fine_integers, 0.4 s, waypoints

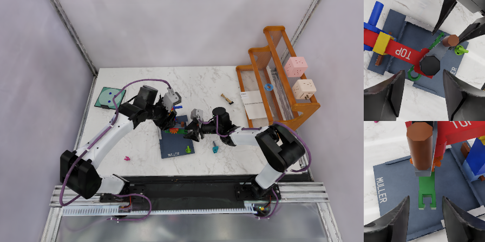R 266 11 94, 13 96 -26, 99 -14 -3, 41. L 278 86 187, 33 -64 -69, -86 -51 6, 49. Camera -167 28 953, 50 0 -87, -1 -100 -1
26609,1127,9357,-15309,-12962,-11381,4127,27767,8631,18742,22315,-12290,8984,4893

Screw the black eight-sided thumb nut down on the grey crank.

28394,1674,9865,-15197,-12999,-11546,4218,27003,15157,18163,22799,-12843,8613,5346
